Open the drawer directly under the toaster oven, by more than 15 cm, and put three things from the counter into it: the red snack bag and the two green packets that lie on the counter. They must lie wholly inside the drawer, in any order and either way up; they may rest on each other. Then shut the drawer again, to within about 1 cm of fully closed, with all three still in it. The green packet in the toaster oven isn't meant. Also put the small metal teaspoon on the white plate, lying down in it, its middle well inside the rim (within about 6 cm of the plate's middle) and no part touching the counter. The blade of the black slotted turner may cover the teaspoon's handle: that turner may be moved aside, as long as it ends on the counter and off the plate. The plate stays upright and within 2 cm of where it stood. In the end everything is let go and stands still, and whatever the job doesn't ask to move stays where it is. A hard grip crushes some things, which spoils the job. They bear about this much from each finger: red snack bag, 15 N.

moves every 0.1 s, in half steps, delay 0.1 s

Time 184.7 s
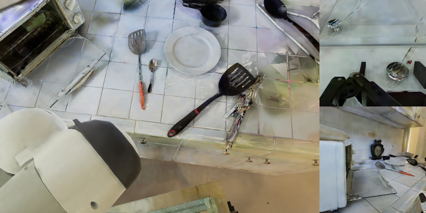C570 R406726306507589545401501515074e466576248

R508408413478494505513
R517376412474492506510
R521388426482490506500
R531382442485490506500
R530410452489490504500
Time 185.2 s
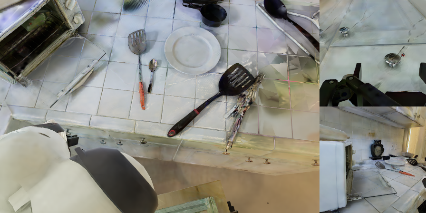C570 R407712299507594533402501517087e472569235

R533394455483490504500
R539372457479490506500
R545348457476490506500
R544328454476488506500
R531368458486488507500
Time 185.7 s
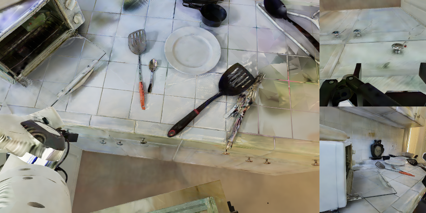C570 R413692295505598519402502518087e480563215

R521386460488488505500
R517404462485490506500
R507436467488492505500
R497460476492492506500
R491482479495492506500
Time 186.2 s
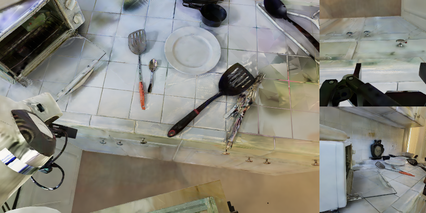C570 R419673292504599512401502516087e489563200

R490494478496492505500
R488498480496492505500
R487496481496492505500
R490496484497494503500
R496496489
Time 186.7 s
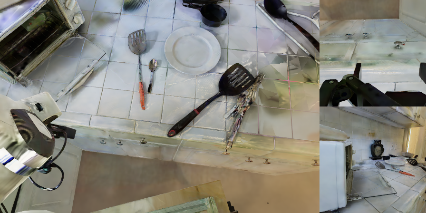C570 R418672291502599510401501514087e490563199

R500496494
R503498497
R504500498
R504502498
R503504500
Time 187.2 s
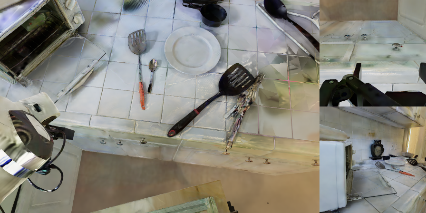C570 R418671290501599510401500513087e491563198

hold
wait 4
R504498514e498500506
R519492542499500502500e492498519
R547486587496500502500e482494540
R581478639493500502500e473494566
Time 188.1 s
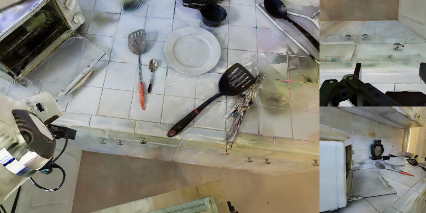C570 R419671291501600510401500513087e491563199

R622474684489500501500e467492595
R662478711486500501500e465494622
R624490660487500500500e472496607
R648498659488500498500e480502617
R671502650488500498500e492506621
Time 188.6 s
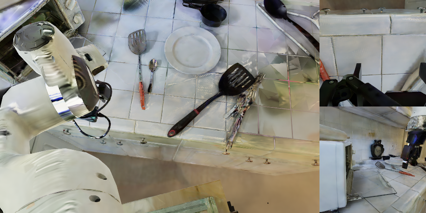C570 R445665319499600507401498514087e489563209

R710502651487500497500e500512623
R664504616490500497500e501510601
R664508600491500495500e508514596
R638510578491498495500e510514584
R610510559491498495500e509514570
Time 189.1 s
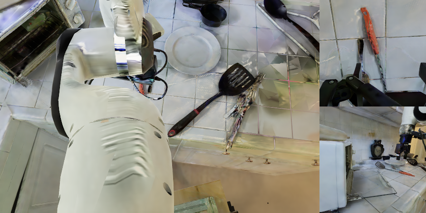C570 R478665339498600503401497516087e490563222

R574508542494498495500e504512554
R536508528494498495500
R512508520497498495500
R503508515497498495500
R503508515497498495500
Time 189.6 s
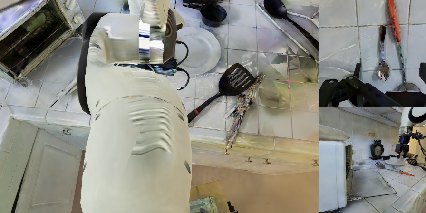C570 R489665344498600501401498516087e491564228

R504508514497498495500
R504508514497500495500
R505506510
R505504507
R505500504
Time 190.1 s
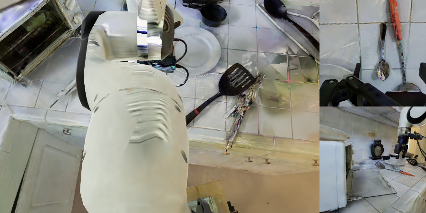C570 R489666345500600500401500514087e491565230

R503498500
R503498497
R501498496
R498498496
R498498496
